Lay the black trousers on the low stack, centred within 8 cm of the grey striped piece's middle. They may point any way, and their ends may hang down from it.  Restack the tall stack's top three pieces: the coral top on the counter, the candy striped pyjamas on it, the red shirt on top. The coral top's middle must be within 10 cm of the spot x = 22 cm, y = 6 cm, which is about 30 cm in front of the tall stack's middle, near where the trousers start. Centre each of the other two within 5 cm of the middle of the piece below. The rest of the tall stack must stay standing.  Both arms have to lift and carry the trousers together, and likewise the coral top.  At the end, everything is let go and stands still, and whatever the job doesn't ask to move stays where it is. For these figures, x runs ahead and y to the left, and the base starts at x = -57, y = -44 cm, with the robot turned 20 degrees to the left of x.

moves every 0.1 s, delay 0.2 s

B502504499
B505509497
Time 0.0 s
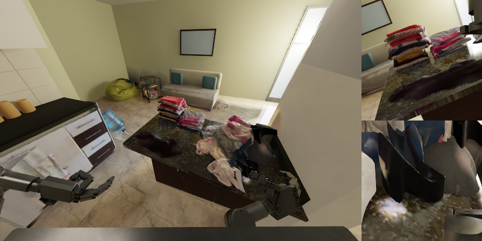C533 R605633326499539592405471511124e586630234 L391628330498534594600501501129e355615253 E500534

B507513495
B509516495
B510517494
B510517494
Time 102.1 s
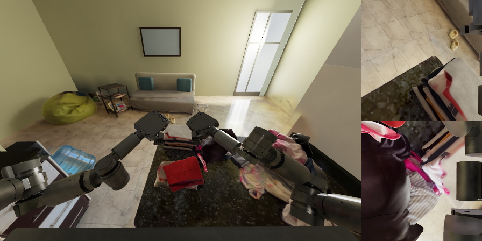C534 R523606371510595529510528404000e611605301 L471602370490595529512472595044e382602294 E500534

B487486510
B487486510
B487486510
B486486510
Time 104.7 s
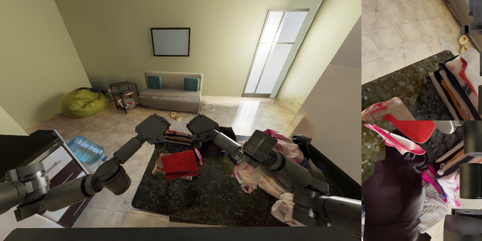C534 R521609366509595528510527404002e609608294 L470606365490595529513472595044e380606291 E500534

R500511493499498500505 L505512491
R500510493 L504512492500498500500
R501511494 L504512492
R501511494500499500500 L505511492
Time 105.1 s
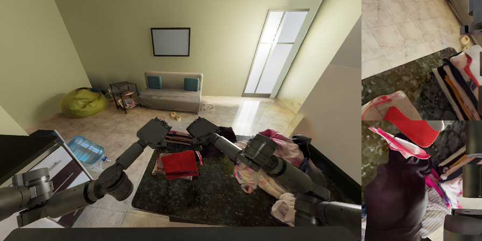C534 R521612363509596528512527404011e609612290 L471610362490595529510472596044e382610288 E500534

R501511494 L505511492500499500500
R500507496500499500500 L503507495
R500507496500498500510 L502507495
R501509495500498500510e502510489 L503510494500498500500
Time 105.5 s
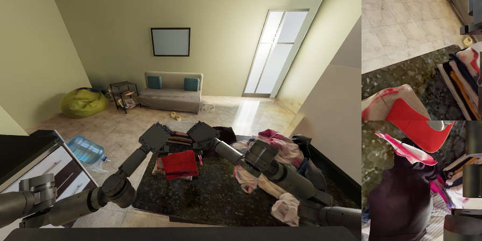C534 R522617361509596528513527405011e610615287 L473614359490595528509472596044e385614285 E500534

R501511494e500512487 L504512492
R500512493 L505511492
R500511494500498500500 L505511492500499500500
R500511494 L504511492
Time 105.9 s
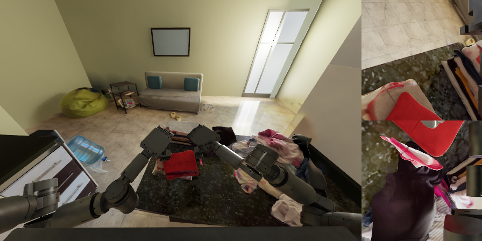C534 R522620359508596528515527405020e611618283 L475618357489595528507472596044e387617282 E500534

R501511494 L504511492500498500500
R501507496 L503508495
R501506496500499500510 L503507495
R500509495500498500510 L503510493500499500500
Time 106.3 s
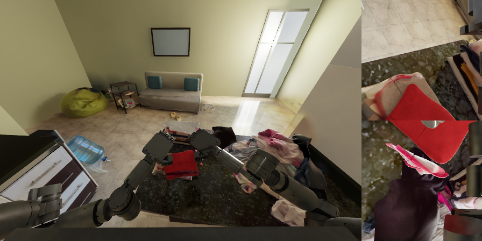C534 R522624357508596529517527405020e612620280 L476622354489595528505472596044e389619279 E500534

R501511494 L504511492
R501511494500498500500e502509487 L505511492500498500500
R501511494 L504511493
R500511493 L504511492
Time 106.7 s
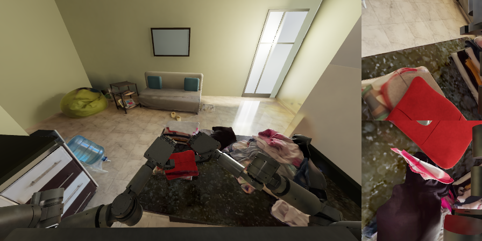C534 R522628354507595529519527406029e614622277 L478627351488595528503472596044e391622276 E500534

R500511493500499500500 L504512492500499500500
R500507496 L503507495e506506492
R501507496500499500510 L503507495500499500500
R500509495500498500510 L503510493500498500500
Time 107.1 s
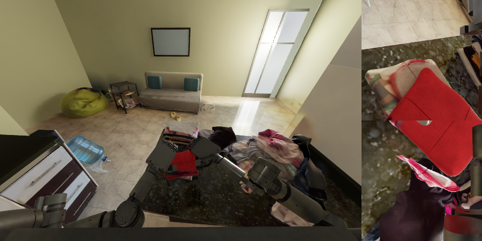C534 R522632352506596529520527406029e614625273 L479631348488595528502472596044e393624273 E500534

R500511494500498500505 L504511492
R501511494 L505511492
R501510495 L504509494500499501500
R500508495500499500500 L503508494
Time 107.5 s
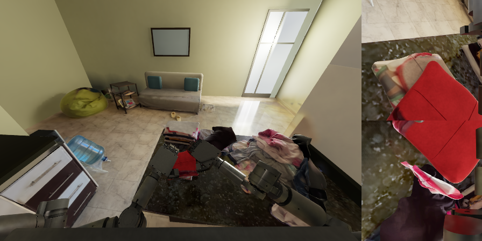C534 R522635349505595529522528407037e616626270 L481635345487595527500472596044e396626270 E500534

R500507495 L503508494500499500500
R501507496 L503507495
R501507497500499500500 L503506496500499500500
R500506497500499500507 L502506496
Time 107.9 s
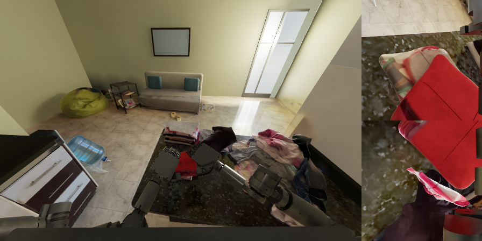C534 R522638347505595529523528407037e617627267 L482639342486595527499472596044e398627268 E500534

R500505497500499500507 L502505496
R500505497 L502505497500499500500
R501504498 L501504497
R501504498 L501504497
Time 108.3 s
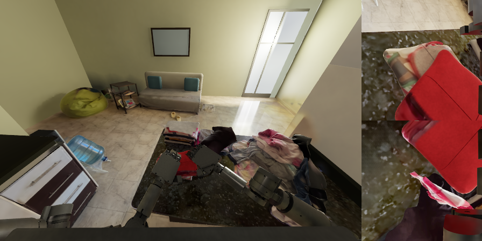C534 R522641346504595530524528407042e617628265 L483641341486595527498472596044e399627266 E500534

R500504498 L501504498
R500503498500499500500 L501503498
R500503499 L501502498500499500500
R500503499e498503495 L501503498
